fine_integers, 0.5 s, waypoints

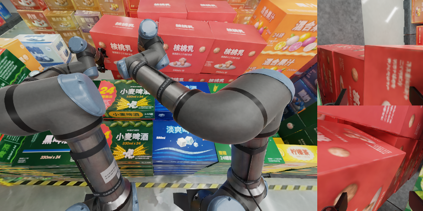R 801 53 1184, 58 15 -80, -77 -20 -60, 88. L 849 321 1093, 60 -7 -80, 79 -10 60, 87. Camera 90 -10 1671, 56 -4 -83, -4 -100 2
80067,5303,118378,-20391,15810,-5218,8760,84914,32104,109328,19484,17237,5769,8738

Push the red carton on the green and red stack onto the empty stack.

80837,4707,118237,-20403,15820,-5241,8757,85069,31754,109321,19552,17138,5690,8760
